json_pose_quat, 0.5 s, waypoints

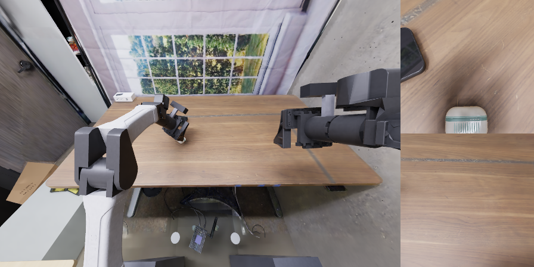R 337 -242 239, 74 3 -67, 4 -100 0, 74. L 542 157 48, 40 -41 -82, -70 -72 2, 73. Camera 87 37 547, 69 -1 -72, -2 -100 -1
{"right": {"position": [0.337, -0.242, 0.239], "rotation": [0.006, -0.913, -0.018, -0.408], "gripper": 0.074}, "left": {"position": [0.542, 0.157, 0.048], "rotation": [0.120, 0.884, -0.356, 0.277], "gripper": 0.073}}

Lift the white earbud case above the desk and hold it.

{"left": {"position": [0.550, 0.152, 0.021], "rotation": [0.113, 0.890, -0.350, 0.270]}}
